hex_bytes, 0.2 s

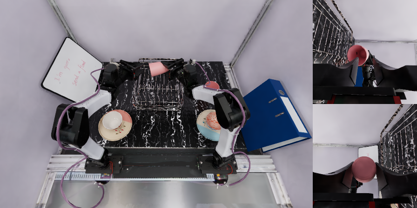R 37 617 622, -52 6 85, 10 100 0, 59. L -96 582 581, 52 12 85, 12 -99 6, 41. Camera 854, -1 86 51, 100 1 0

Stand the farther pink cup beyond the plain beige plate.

8037EF7EC81581B852CB27CE8078317EE8047ED85D
